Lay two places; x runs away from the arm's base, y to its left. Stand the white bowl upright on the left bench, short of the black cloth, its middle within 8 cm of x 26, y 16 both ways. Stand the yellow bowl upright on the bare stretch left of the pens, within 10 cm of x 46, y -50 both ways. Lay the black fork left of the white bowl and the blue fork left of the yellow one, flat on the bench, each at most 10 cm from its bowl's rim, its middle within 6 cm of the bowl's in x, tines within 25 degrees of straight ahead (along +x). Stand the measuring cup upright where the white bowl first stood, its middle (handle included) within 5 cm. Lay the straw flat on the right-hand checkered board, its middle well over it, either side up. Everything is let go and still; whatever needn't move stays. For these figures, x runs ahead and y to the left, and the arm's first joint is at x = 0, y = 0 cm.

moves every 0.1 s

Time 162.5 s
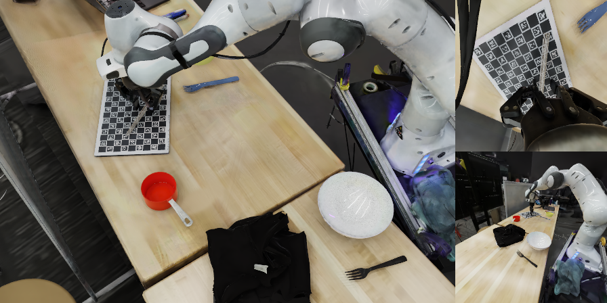C555 R442755460501600500592500461041e552648435

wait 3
R501488500
R501477500
R501456500
R504438500
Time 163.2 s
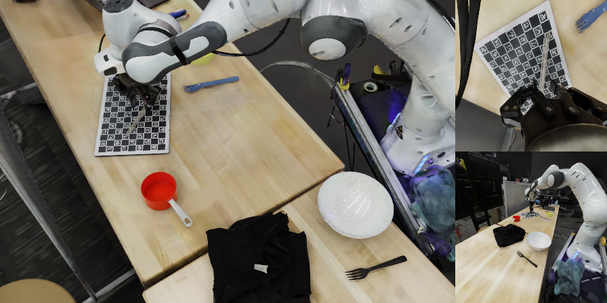C555 R441750459499600499592500462041e553646435

R506426501501500499540
R507422503501500499540
R508434504502501498540
R509447505503501498536
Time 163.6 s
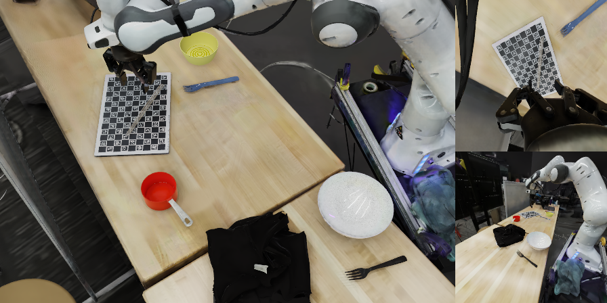C555 R440728458498600497593500462066e557639436

R508470506504501498527
R507487507504501498518
R506498507504502497509
R506501507504502497500
